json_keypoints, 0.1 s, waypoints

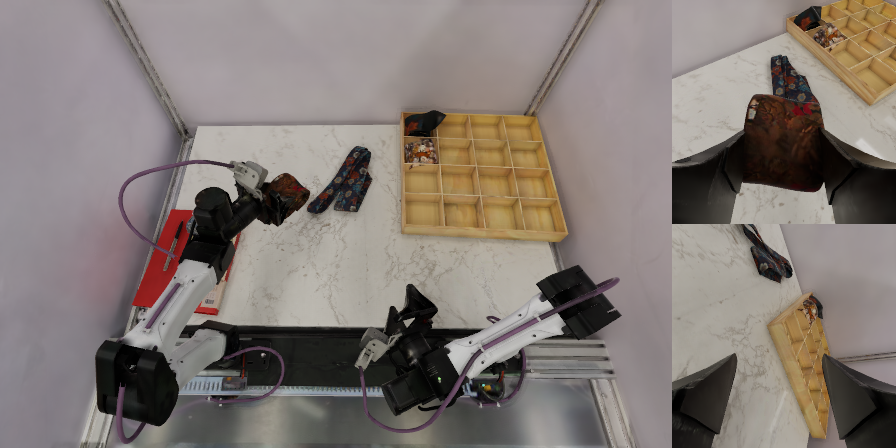R 90 -104 155, 90 42 -14, 31 -36 88, 83. L 327 170 242, 80 -58 -15, -59 -81 2, 65. Camera -165 13 955, 49 3 -87, 1 -100 -3
{"right": {"points": [-17.3, -154.4, 172.5, 74.1, -85.2, 109.8, 106.2, -122.4, 200.9]}, "left": {"points": [230.9, 240.3, 259.7, 301.9, 136.1, 242.9, 351.6, 204.5, 241.5]}}

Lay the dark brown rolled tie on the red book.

{"right": {"points": [-16.7, -155.4, 172.2, 74.0, -85.9, 108.6, 106.5, -122.0, 200.8]}, "left": {"points": [197.5, 280.6, 252.6, 291.7, 205.8, 231.8, 312.0, 245.3, 229.2]}}
